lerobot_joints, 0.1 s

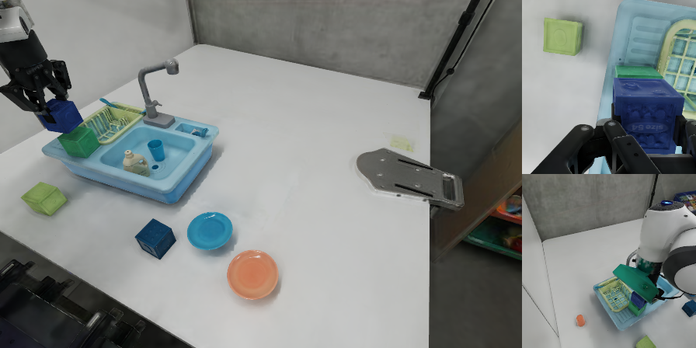R joints 19 20 10 -126 -5 145 110, 486 270 214, 0 0 -100, 97 23 0, 46. Camera 205 -344 543, 64 27 -72, 40 -91 2
{"j1.pos": 19.5, "j2.pos": 19.7, "j3.pos": 9.6, "j4.pos": -125.9, "j5.pos": -5.0, "j6.pos": 144.6, "j7.pos": 110.3, "grip.pos": 52}

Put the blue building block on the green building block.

{"j1.pos": 19.6, "j2.pos": 21.5, "j3.pos": 9.0, "j4.pos": -125.2, "j5.pos": -5.2, "j6.pos": 145.8, "j7.pos": 110.6, "grip.pos": 6}
